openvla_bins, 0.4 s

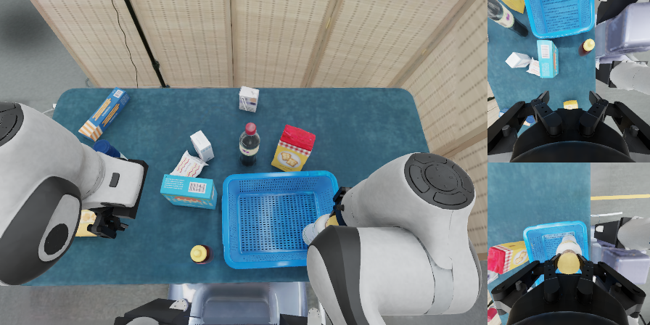R 207 142 574, 0 38 92, -8 92 -38, 34. L -244 88 539, -1 37 93, -10 93 -37, 85. Camera 848, 2 -36 -93

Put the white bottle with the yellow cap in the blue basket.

128 134 144 128 129 128 0 128 128 128 128 128 128 255
